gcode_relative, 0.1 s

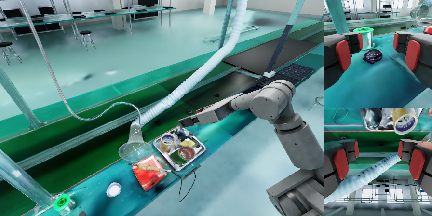R 732 -146 226, 55 39 -74, -59 81 -1, 106. L 328 377 50, 98 14 -17, 13 -99 -5, 89. Base. Camera 134 -1 789, 77 0 -63, 0 -100 -1

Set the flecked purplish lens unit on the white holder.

T1 G91 G1 X0.0 Y0.0 Z0.0 A0.0 B0.0 C0.0 S105.9
T2 G91 G1 X-0.3 Y0.9 Z-0.4 A0.0 B0.0 C0.0 S88.4
